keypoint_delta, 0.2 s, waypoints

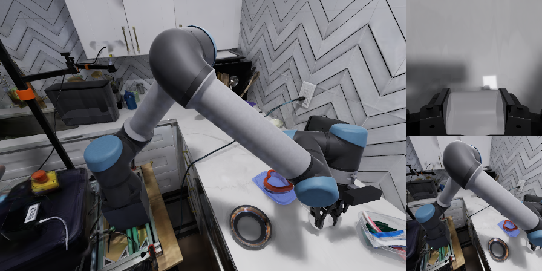R 373 519 267, 1 95 -30, -97 -6 -24, 43. Camera 574, -1 58 82, 100 2 0

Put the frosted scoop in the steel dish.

R491475498461499491538504510
